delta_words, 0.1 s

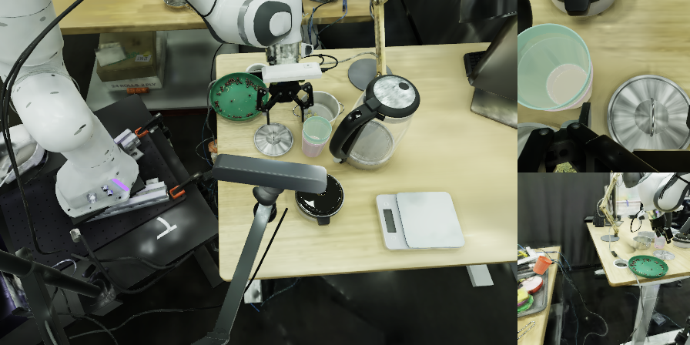R 79 751 535, 7 86 -51, -100 4 -8, 89. Camera 836, 1 89 45, 100 -1 0

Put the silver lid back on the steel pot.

R left 8 up 3 away 1 tipaway 6 cw 3 tipleft 3
